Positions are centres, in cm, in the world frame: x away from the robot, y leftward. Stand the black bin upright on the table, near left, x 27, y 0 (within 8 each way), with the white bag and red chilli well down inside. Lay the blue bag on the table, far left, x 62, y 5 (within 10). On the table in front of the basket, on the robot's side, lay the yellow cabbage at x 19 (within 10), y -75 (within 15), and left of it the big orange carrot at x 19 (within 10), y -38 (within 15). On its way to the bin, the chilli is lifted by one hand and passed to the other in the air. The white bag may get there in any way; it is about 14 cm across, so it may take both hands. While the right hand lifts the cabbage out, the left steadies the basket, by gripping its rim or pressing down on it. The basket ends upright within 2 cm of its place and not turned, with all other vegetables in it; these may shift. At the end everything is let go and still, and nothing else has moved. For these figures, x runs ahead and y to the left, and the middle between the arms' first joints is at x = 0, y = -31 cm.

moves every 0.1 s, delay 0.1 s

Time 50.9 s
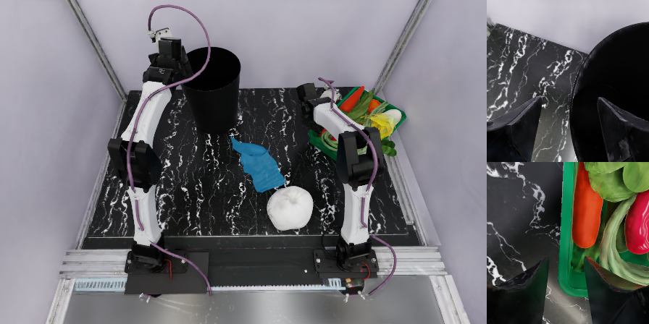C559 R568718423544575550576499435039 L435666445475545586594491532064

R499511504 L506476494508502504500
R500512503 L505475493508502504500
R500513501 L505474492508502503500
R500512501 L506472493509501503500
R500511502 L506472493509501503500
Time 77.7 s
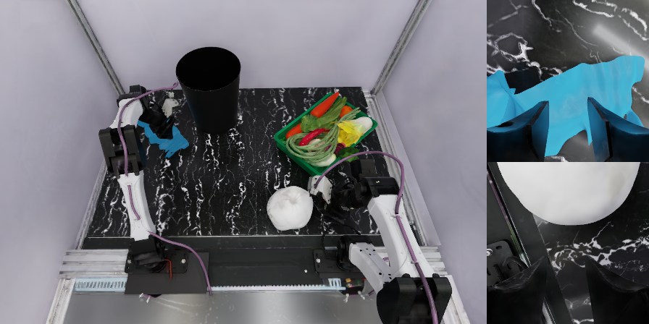C559 R559711331445582516527500596042 L419731425550582527556493417041

L494499515506499503500
L495499513506500503500
L496499510505500502500
L496499509504500502500
L497499507503500502500
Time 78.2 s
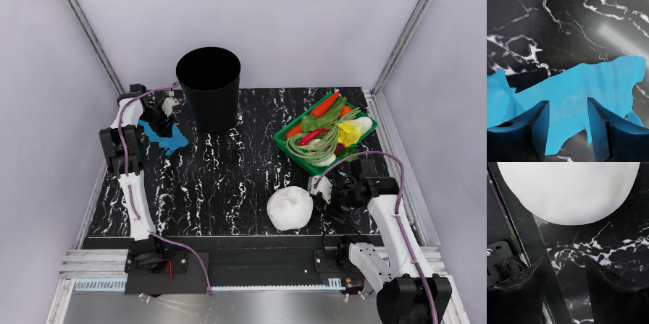C559 R559711331445582516527500596042 L418731427548582530557496418041

L498499505
L498500504
L499500503
hold
hold
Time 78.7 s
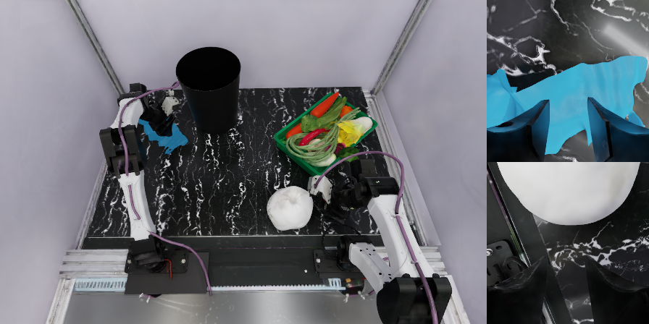C559 R559711331445582516527500596042 L417731429547583531557499418041

hold
hold
hold
L500500499500501499523
L500500499500501499523
L501500497500501499516
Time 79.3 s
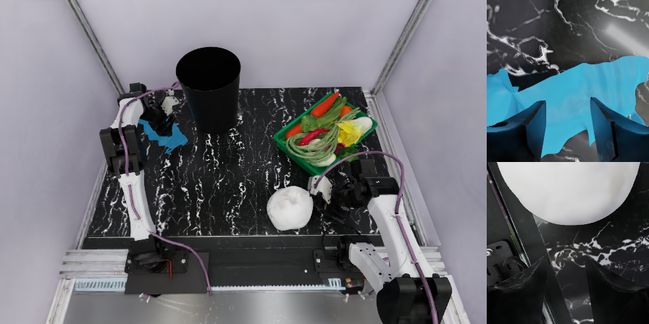C559 R559711331445582516527500596042 L416731430546583532557501418062

L502498496
L502497495
L502497495
L501474493499499498500
L499450491500498498500
L500428489503491496500
L501408491508485494500
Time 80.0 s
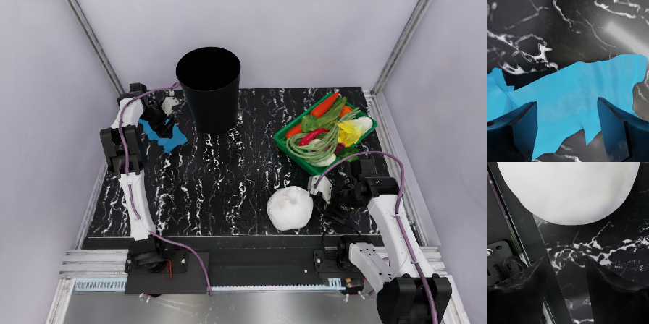C559 R559711331445582516527500596042 L417730429546584530557499418063

L502416495510485495500
L502411496513481494500
L502415498515478493500
L502417496514474491500
L502411498517472490500
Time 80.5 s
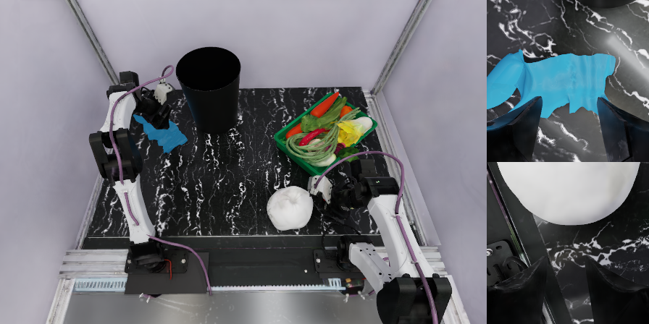C559 R559711331445582516527500596042 L417710425542580543570502428063

L501423504516478492500
L502422503517478492500
L502421502516476492500
L503418498516473491500
L505427498515480492500
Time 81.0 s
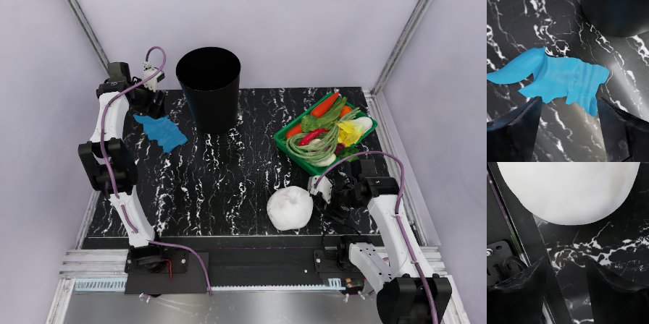C559 R559711331445582516527500596042 L416689424530572563588505453063

L507421498517480492500
L507420496517478492500
L506415495518474491500
L506425496516480492500
L505414495519479492500
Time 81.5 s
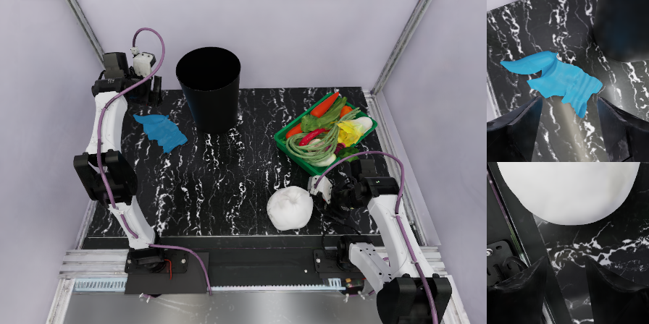C559 R559711331445582516527500596042 L417675423517565574596505473063

L502426497518485494500
L503418494519481493500
L509419496520479492500
L510426497519482493500
L513428498520481492500
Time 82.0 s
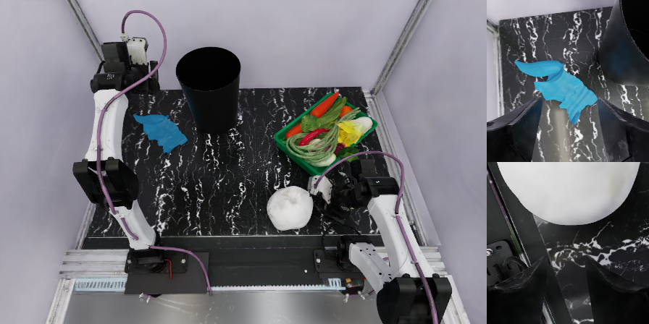C559 R559711331445582516527500596042 L418661424503557582600504493063

L516447505519481492500
L520457514520480492500
L526467522520481492500
L526478527519482492500
L521488529517483492500
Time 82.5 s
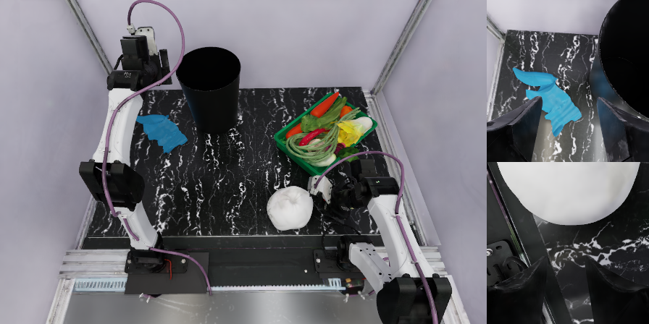C559 R559711331445582516527500596042 L427654428490548587599501511063

L516494527514484493500
L513491523513486493500
L508482515513489493500
L507476512514491493500
L507472511514492494500
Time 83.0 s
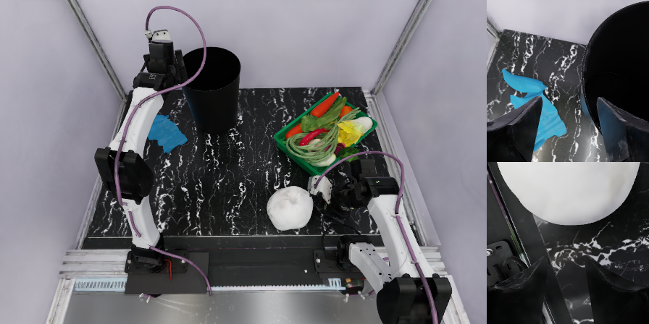C559 R559711331445582516527500596042 L433662437479544587597498524063

L508474511514493494500
L510478511512494494500
L510477510512494494500
L509475509512494494500
L509472509513495494500
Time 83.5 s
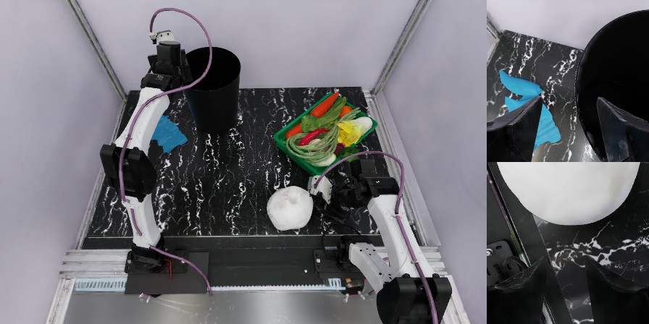C559 R559711331445582516527500596042 L435664439475542587596498529063

L509469508513495494500
L507466507513496493500
L505465505513497494500
L504463504513497494500
L504463503513498494500
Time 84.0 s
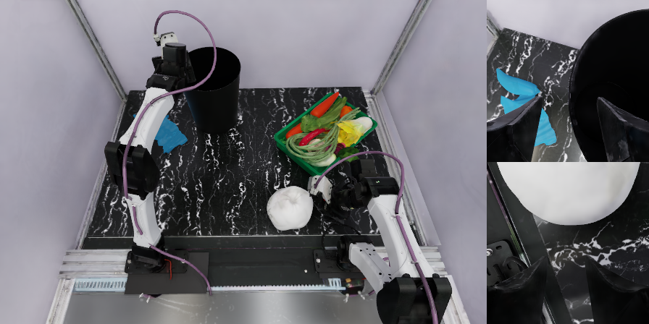C559 R559711331445582516527500596042 L436666441472541587595497532063

L504464503512498494500
L504465503512498494500
L504467502511499495500
L503472500509499496500
L501481498505500498500
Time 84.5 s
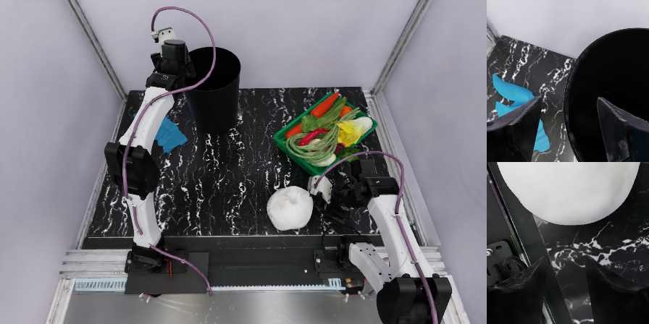C559 R559711331445582516527500596042 L437661443472535589594491533063

L499486496503500499500
L499488496
L499491496
L499495497
hold
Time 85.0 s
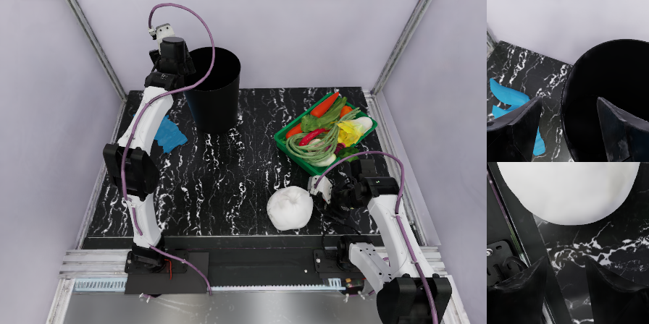C559 R559711331445582516527500596042 L438657442473533590594489533063

L499502500
L500504500
L500504500
L500504500
L500504500
L500504500
L500504500
L500504500
L500504500
L498518505494500499488
L497529509491500498488
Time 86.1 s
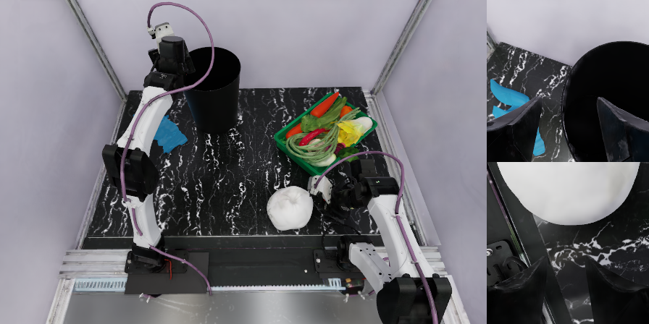C559 R559711331445582516527500596042 L437656442473532591594489533062

L496538512488500497491
L497541512488500497500
L496546510486500497500
L495543508487500497500
L496536508489500497500
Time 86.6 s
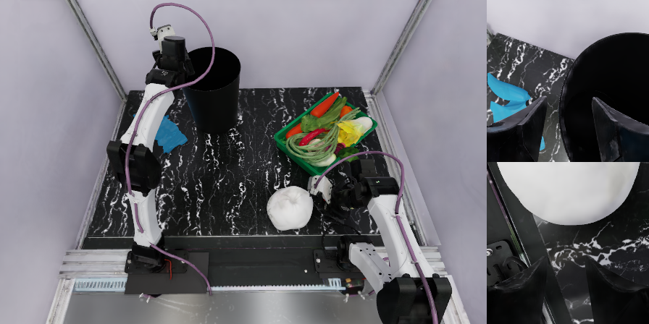C559 R559711331445582516527500596042 L438662444473540588594490533052

L496533508491500497500
L496532507491500497500
L496531506492500497500
L496529506492500497500
L496528506492500498500
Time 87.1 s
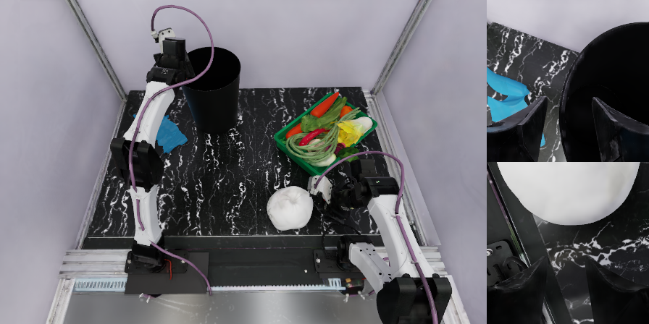C559 R559711331445582516527500596042 L437667446475546585594490534052

L496528507492500498500
L497527506493500498500
L497525504494499498500
L497522503494499498500
L496520503495499498500
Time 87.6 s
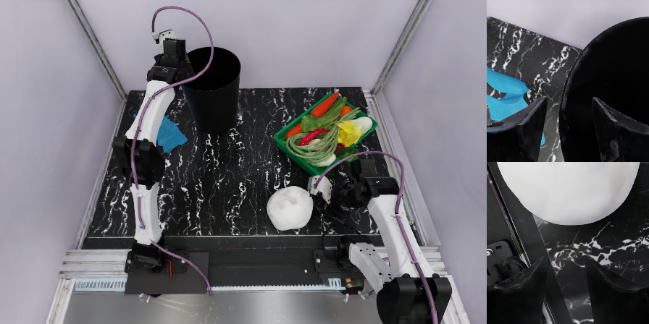C559 R559711331445582516527500596042 L437670447475548584594490534052

L497520503495499499500
L496521503495500499500
L497519503496500499500
L498514502497500499500
L499507501
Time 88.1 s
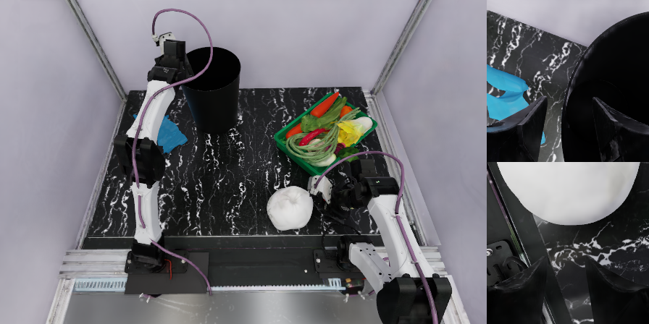C559 R559711331445582516527500596042 L436673447475551582593490534052

L501502499
L501502499
L501503499
L501503499
L501503499
L501502499
L501502499
L501503499
L501502499
L500502499
L500502499499500501460
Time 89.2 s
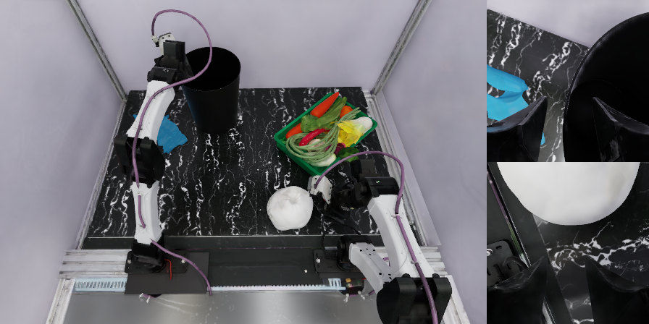C559 R559711331445582516527500596042 L436674448475551582593489535052

L500502499499500501460
L499503498498500501460
L498503498498499501486
L498503498498500501493
L499503498498500501494
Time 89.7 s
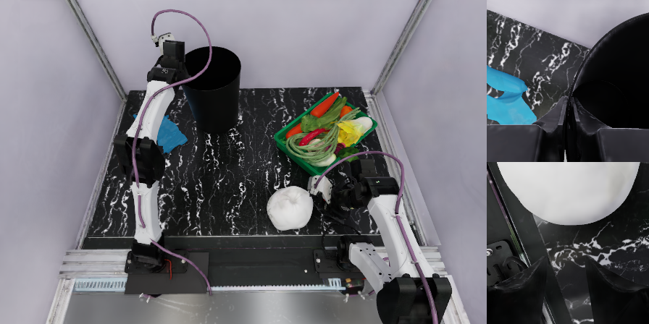C559 R559711331445582516527500596042 L436674448476551583593489534006

L499503498498500501494
L499502498
L499502498
L499502498
L499502498
L499502499
L499502499
hold
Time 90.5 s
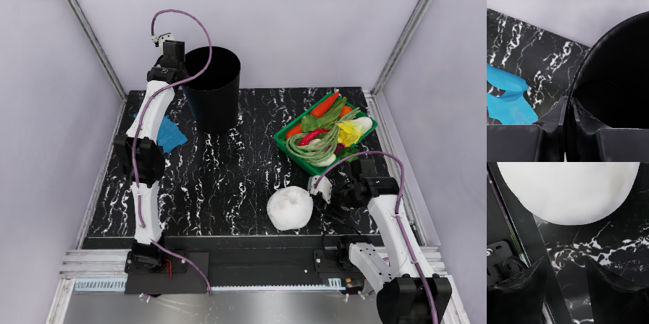C559 R559711331445582516527500596042 L435674447475552582593490535006

L501501501
L501502501
L501501501
hold
hold
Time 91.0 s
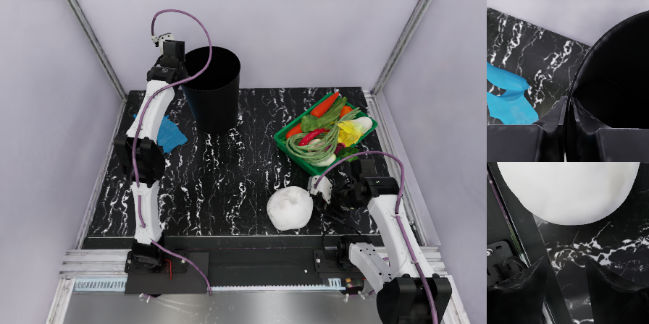C559 R559711331445582516527500596042 L435674447475552582593490535006

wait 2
L500483494502506503494
L500464487503511506494
L502455476504517511494
L504446467506521513494
L507440459508524515494
L510435459510526517494
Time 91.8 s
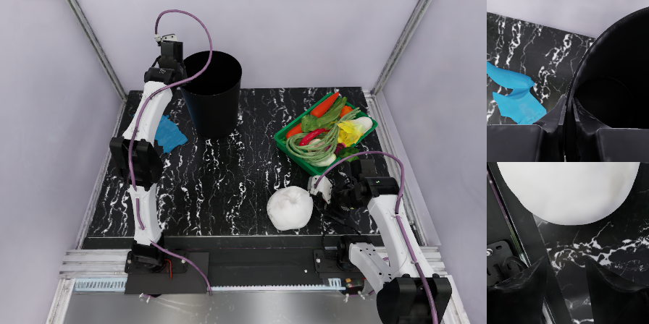C559 R559711331445582516527500596042 L437672442482554582598498522006

L513436462512527518494
L516437465514526517494
L522439466514526517494
L526440467514527517494
L530444469513526517494
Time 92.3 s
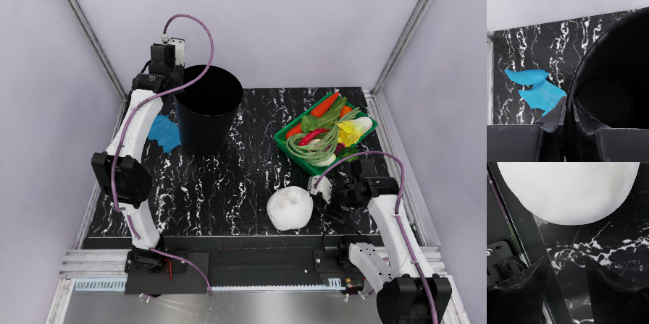C559 R559711331445582516527500596042 L440664427497555583598518492006

L530447470512526517494
L530450470512524517494
L531453470511524517494
L531457470510522517494
L531461471509522518494
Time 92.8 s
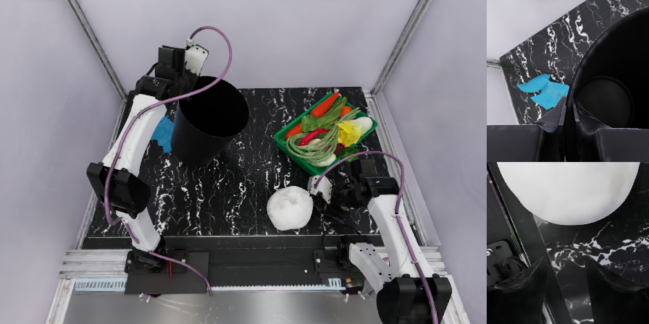C559 R559711331445582516527500596042 L451659417510558581585537462006

L530466471507521519494
L528471471505520520494
L527477472504518520494
L525481475504516520494
L525486480504515520494
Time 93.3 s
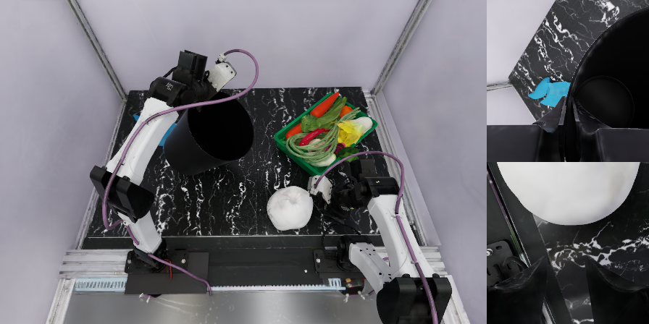C559 R559711331445582516527500596042 L465659406519566573560551438006

L526491484503514520494
L525497486503513521494
L523502486502512522495
L519509485500510523495
L516516484498509524495
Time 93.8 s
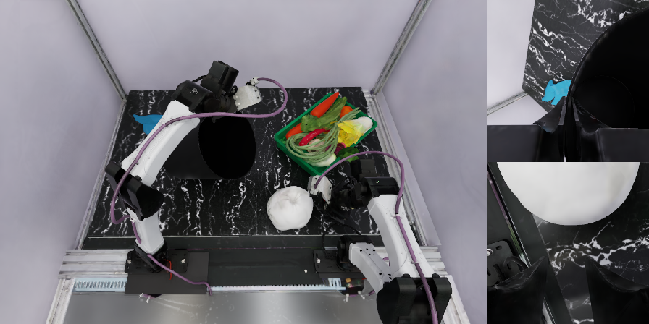C559 R559711331445582516527500596042 L478664398516575565530559425006

L506509490499505517495
L504514489498504517495
L504517488497503517494
L504512490499502513495
L509517488498503514494
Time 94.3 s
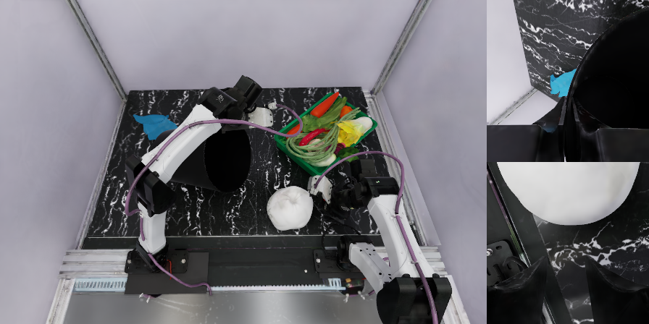C559 R559711331445582516527500596042 L483676393500583556504556417006

L510520486498503514494
L507518489499502512494
L506524488498502514494
L505528488497502514494
L504530489497501514494
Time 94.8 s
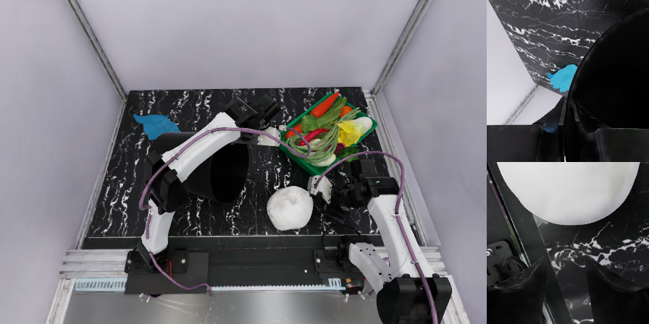C559 R559711331445582516527500596042 L487686388488586549488548413006

L503530491498500512494
L502526492499499508494
L502520494501498504494
L503515496502498501494
L506511497503498499494
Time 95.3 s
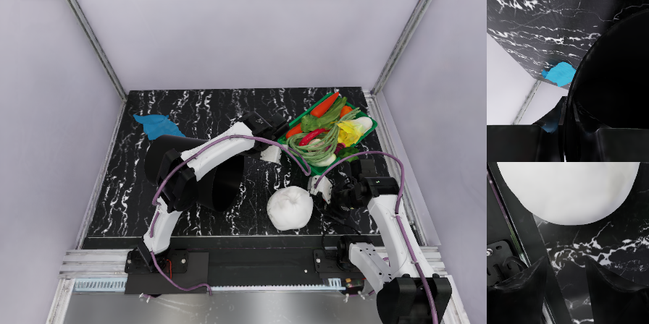C559 R559711331445582516527500596042 L487697384475586544478540411006

L508509499504497498494
L509508500504497497494
L508508500504497496494
L508508500504497496494
L508508499504497496494
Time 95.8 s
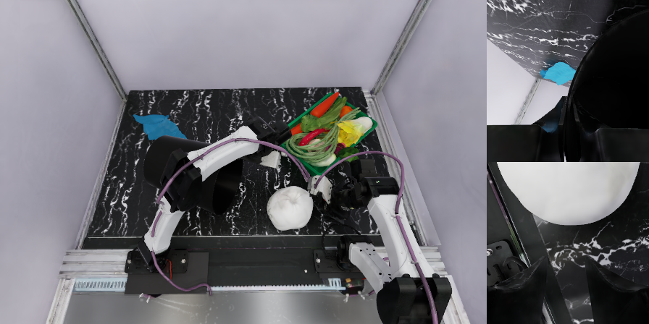C559 R559711331445582516527500596042 L487701383471585543475537411006

L509506500504497495494
L509504500504497494494
L509502501504497493494
L508501501504496492494
L508501501504496492494
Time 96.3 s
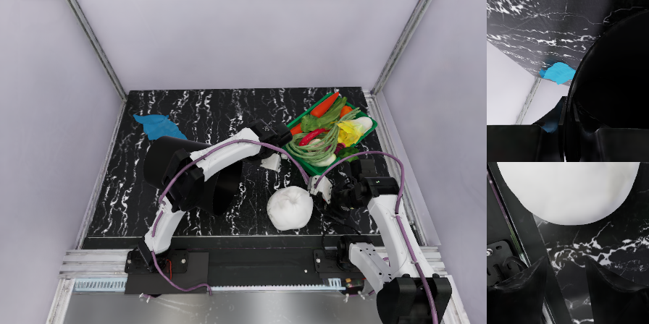C559 R559711331445582516527500596042 L487703383469585543474536411006

L508501501504497493494
L508500501504497493494
L508500502504497493494
L508500502504497493494
L508500502504497493494
L508500502504497493494
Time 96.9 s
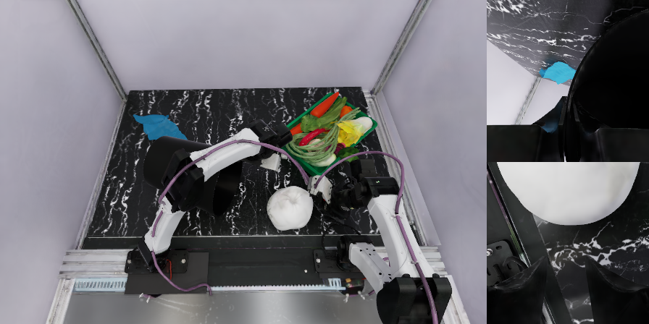C559 R559711331445582516527500596042 L487703383469584544474537411006

L508500502504497493494
L508501502503497494494
L508501503503498494494
L508501503503498494494
L508501503503498494494
